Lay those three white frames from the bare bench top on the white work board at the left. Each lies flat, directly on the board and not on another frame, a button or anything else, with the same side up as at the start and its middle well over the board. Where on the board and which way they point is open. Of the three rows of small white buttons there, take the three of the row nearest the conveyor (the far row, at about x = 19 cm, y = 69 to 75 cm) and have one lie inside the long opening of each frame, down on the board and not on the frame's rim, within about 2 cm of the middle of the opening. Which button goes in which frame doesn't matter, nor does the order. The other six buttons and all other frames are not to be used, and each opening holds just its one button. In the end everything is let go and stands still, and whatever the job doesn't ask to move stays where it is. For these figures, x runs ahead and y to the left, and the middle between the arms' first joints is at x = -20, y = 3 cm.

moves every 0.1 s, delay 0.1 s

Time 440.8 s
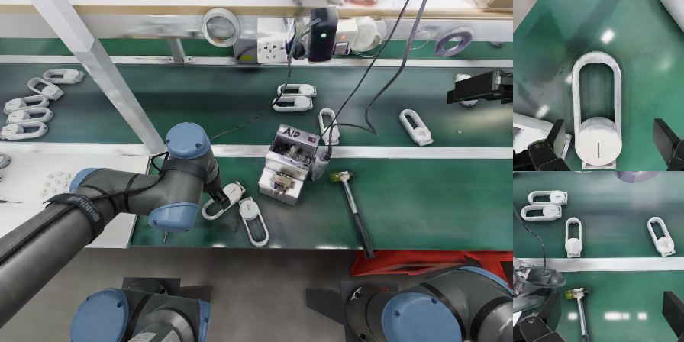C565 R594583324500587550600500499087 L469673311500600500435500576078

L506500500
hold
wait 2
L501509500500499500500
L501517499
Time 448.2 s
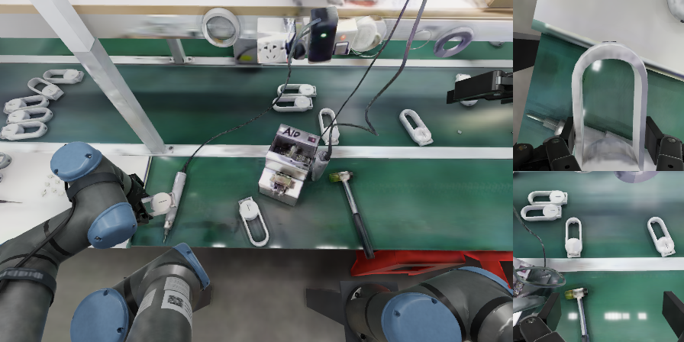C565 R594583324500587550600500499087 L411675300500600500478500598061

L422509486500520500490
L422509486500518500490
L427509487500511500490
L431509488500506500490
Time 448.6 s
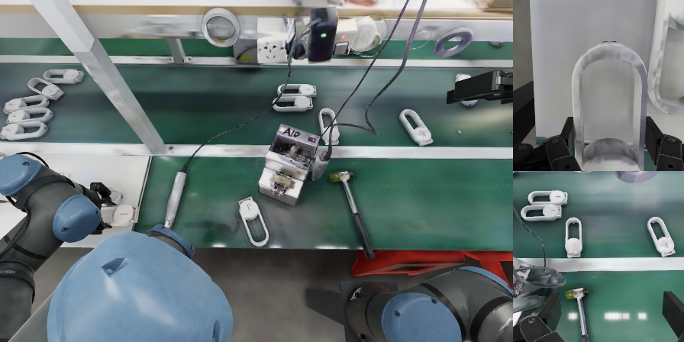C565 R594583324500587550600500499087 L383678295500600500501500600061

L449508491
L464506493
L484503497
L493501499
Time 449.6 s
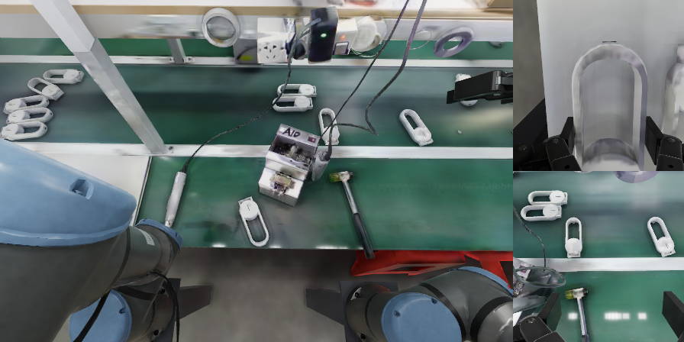C565 R594583324500587550600500499087 L368682292500600500502500600061

L501514500
L501510499
L501509499
L501505499500500500518
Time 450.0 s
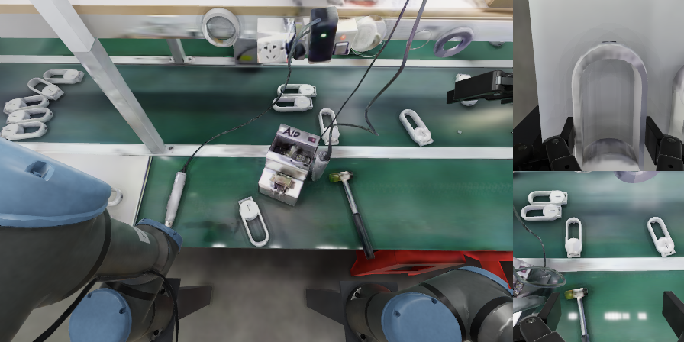C565 R594583324500587550600500499087 L368686292500600500502500600061

L501503500500501500518
L501500500500501500518
L500500500500500500507
hold
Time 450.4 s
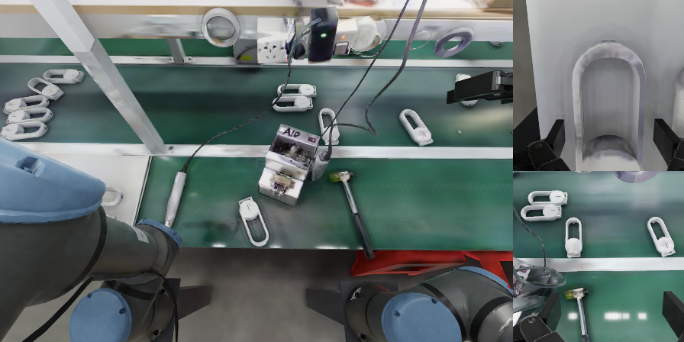C565 R594583324500587550600500499087 L368686292500600500503500600078

hold
L500492500
L500483500
L505468501
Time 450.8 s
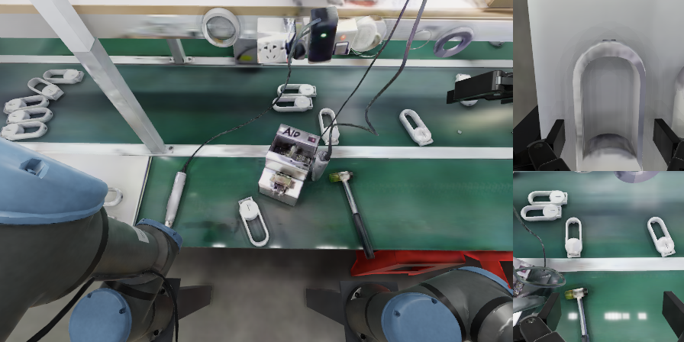C565 R594583324500587550600500499087 L368684292500600500502500600078

L510461502
L532465507500504500500
L550475511500508500500
L568488515500514500500
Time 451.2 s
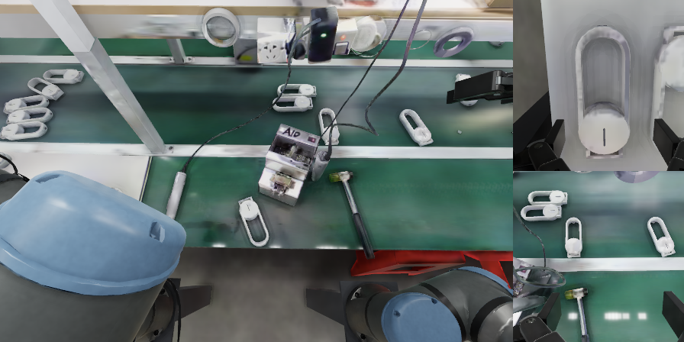C565 R594583324500587550600500499087 L378672294500600500507500600078

L572495516500516500500
L576500514500520500500
L576501512500522500500
L577501508500525500500
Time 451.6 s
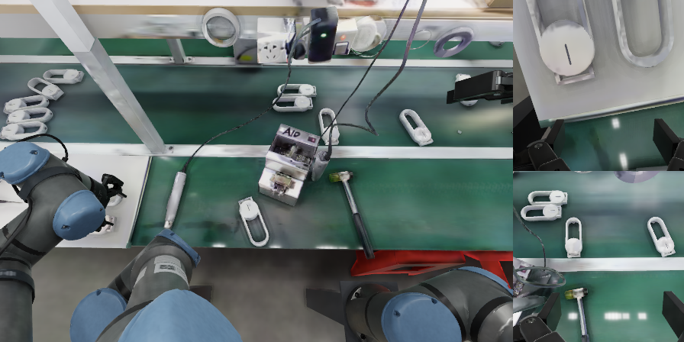C565 R594583324500587550600500499087 L405671300500600500530500595078

L577502506500526500500
L577502501500526500500
L577502499500526500500
L577503496500526500500
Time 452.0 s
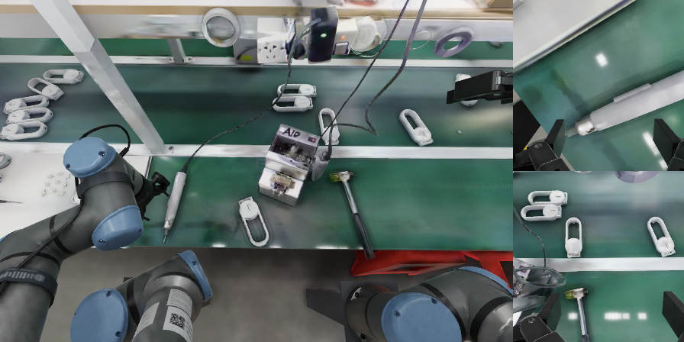C565 R594583324500587550600500499087 L429671301500600500556500583078

L577503496500526500500
L576503494500525500500
L576503493500524500500
L576503491500521500500
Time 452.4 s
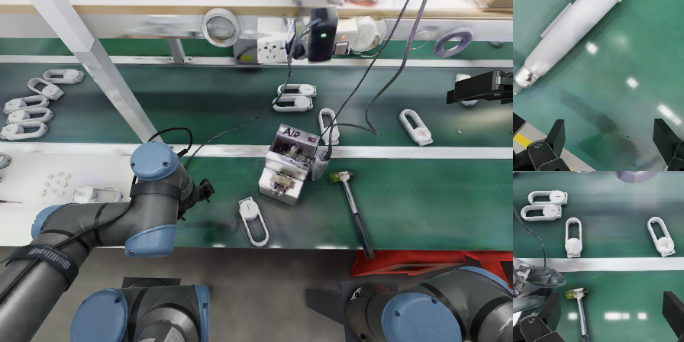C565 R594583324500587550600500499087 L461672299500600500582500557078

L577503491500519500500
L572503492500514500500
L567503492500510500500
L549502494500504500500
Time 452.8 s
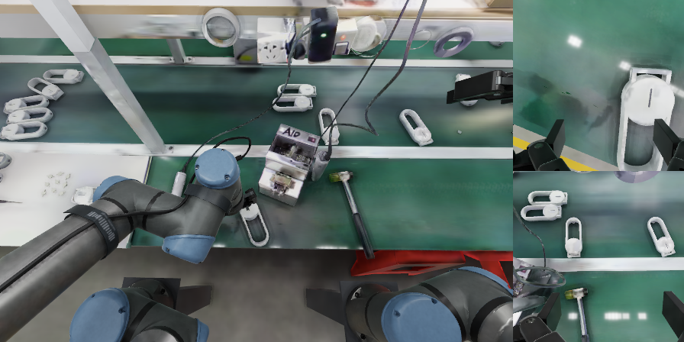C565 R594583324500587550600500499087 L487673296500600500592500540078

L534501496
L515501499
L506500500
hold
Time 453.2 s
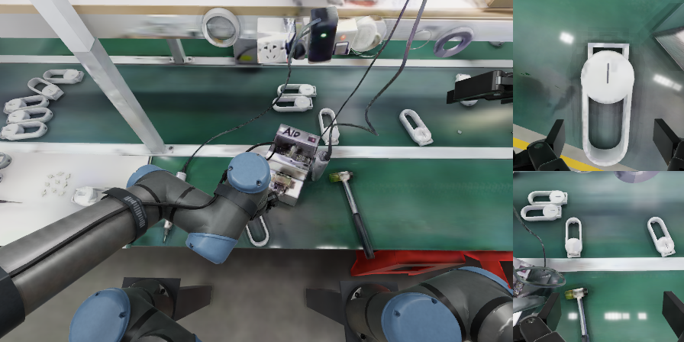C565 R594583324500587550600500499087 L496674295500600500592500538078

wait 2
L500508501
L500517501500502500500
L499532501
L499540500500503500500
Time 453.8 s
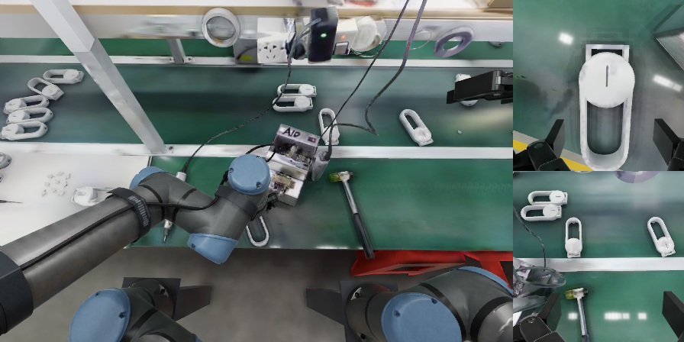C565 R594583324500587550600500499087 L496679295500600500593500537078

L499536500
L499526499
L500512499499500500472
L499506499499500500472
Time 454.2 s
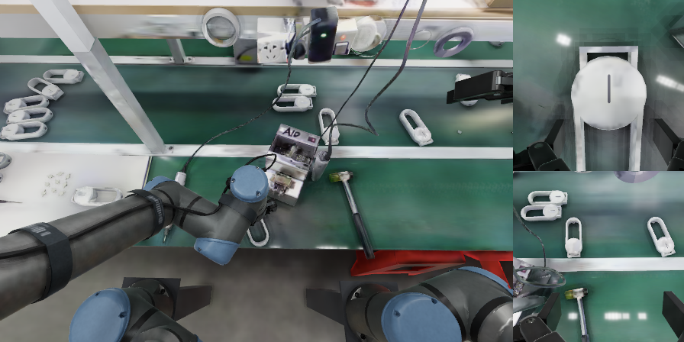C565 R594583324500587550600500499087 L496689295500600500593500536077

L500501499500500500473
L500501500500500500489
L500501499500500500489
L500501499500500500489
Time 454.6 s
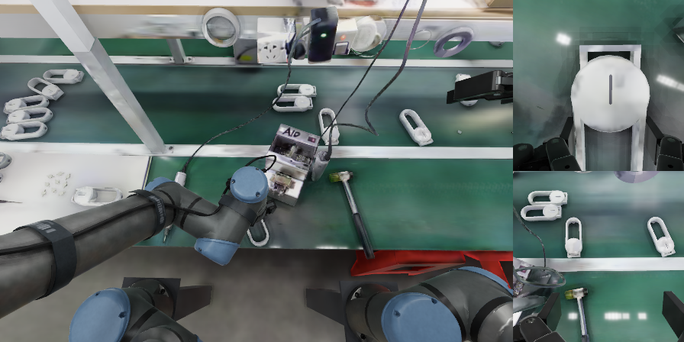C565 R594583324500587550600500499087 L496689295500600500593500536061

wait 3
L500491500
L500482500
L494467502
L488459504
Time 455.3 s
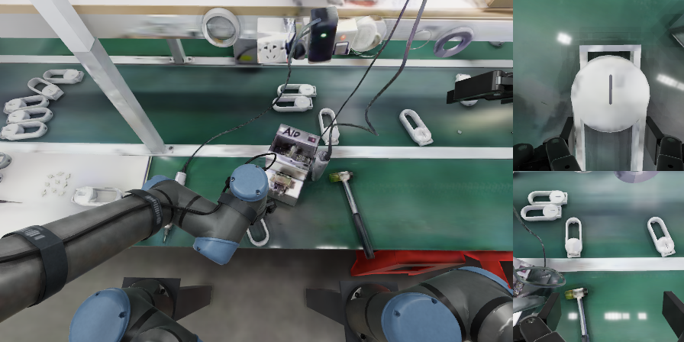C565 R594583324500587550600500499087 L495684295500600500593500536061

L466464512500495500490
L449474519500491500490
L431489524500485500490
L428495524500482500490
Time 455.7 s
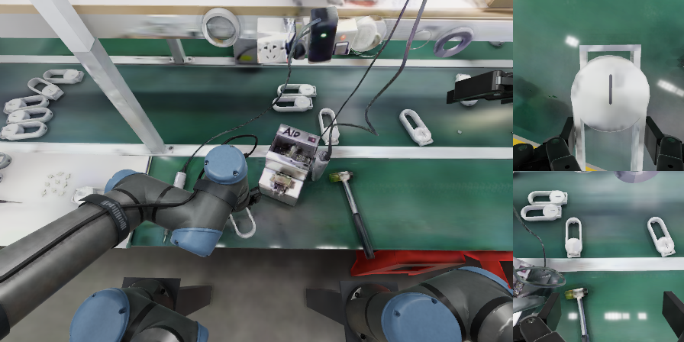C565 R594583324500587550600500499087 L479673301500600500590500544061

L425501524500478500490
L425501524500476500490
L425501524500474500490
L425502524500473500490
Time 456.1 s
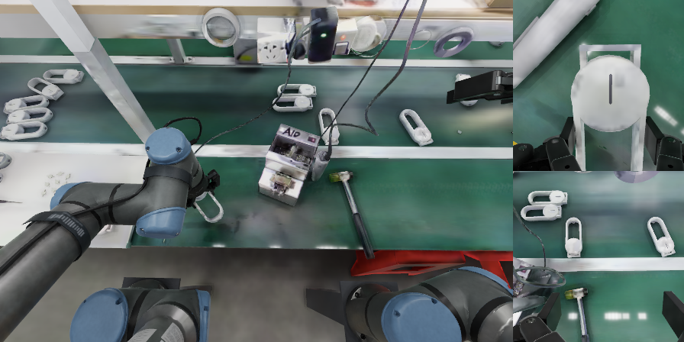C565 R594583324500587550600500499087 L451674310500600500573500569061

L425502524500472500490
L425503525500472500490
L425503526500472500490
L425504526500473500490
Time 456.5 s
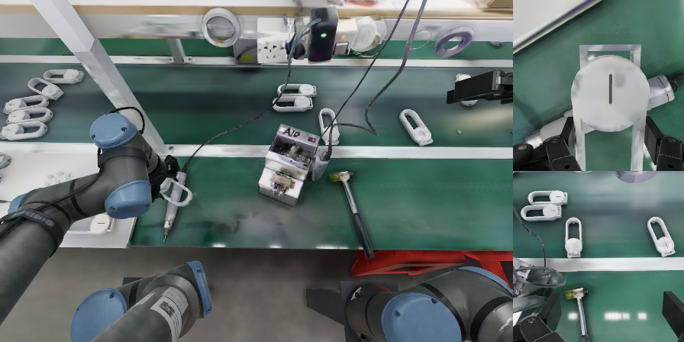C565 R594583324500587550600500499087 L424675319500600499544500590061

L425505525501474501490
L425506525501476501490
L425507525500479500490
L424507526500481500490
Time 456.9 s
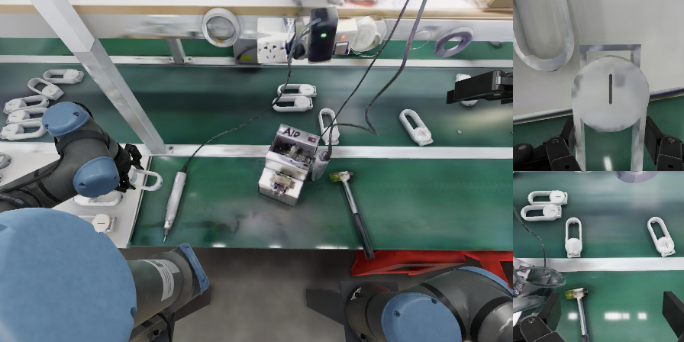C565 R594583324500587550600500499087 L397677328500600500515500599061

L429507524500487500490
L434508522500492500490
L451506516
L466505511
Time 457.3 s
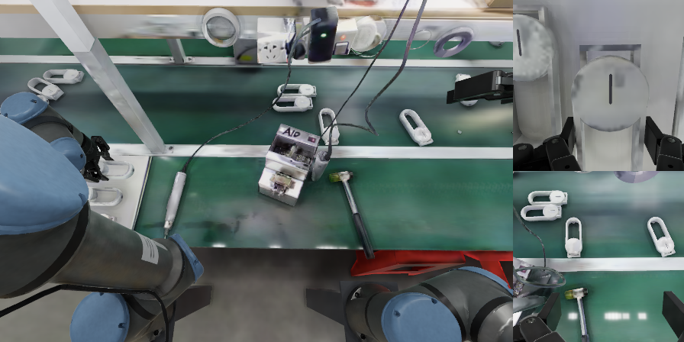C565 R594583324500587550600500499087 L372679336500600500502500600061

L486502505
L494501502
hold
hold
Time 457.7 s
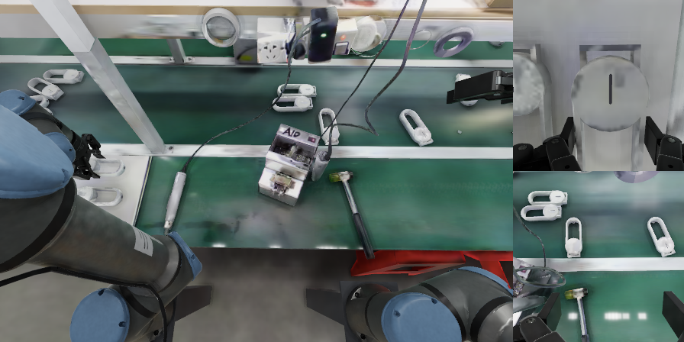C565 R594583324500587550600500499087 L369680337501600500502500600061

L500505501
L500510501
L500514500
L501514499
L500512499
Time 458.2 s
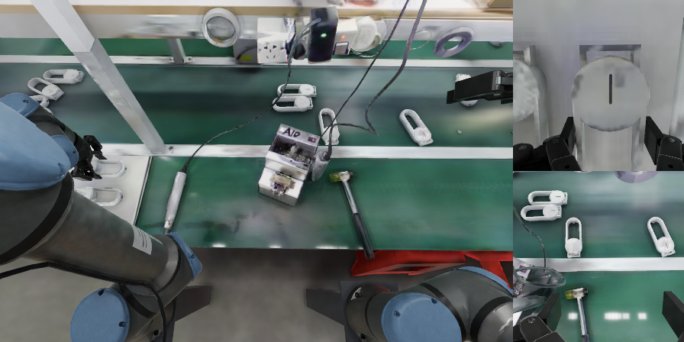C565 R594583324500587550600500499087 L369683337500600500502500600061

L500510499
L500505500500500500515
L501503500500500500515
L501501500500500500515
